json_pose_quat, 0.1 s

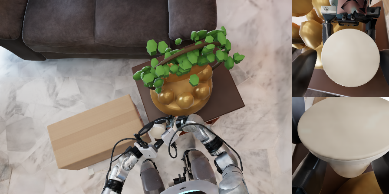R 293 10 827, 27 74 -61, 72 27 64, 45. L 271 20 852, 47 -87 -12, -72 -30 -63, 77. Camera 135 14 1859, 27 1 -96, -29 -95 -9
{"right": {"position": [0.293, 0.010, 0.827], "rotation": [0.060, -0.421, -0.794, -0.435], "gripper": 0.045}, "left": {"position": [0.271, 0.020, 0.852], "rotation": [0.130, 0.478, -0.577, 0.650], "gripper": 0.077}}

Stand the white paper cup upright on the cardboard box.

{"right": {"rotation": [0.061, -0.421, -0.793, -0.435], "gripper": 0.041}, "left": {"position": [0.271, 0.016, 0.852], "rotation": [0.132, 0.475, -0.579, 0.649], "gripper": 0.072}}
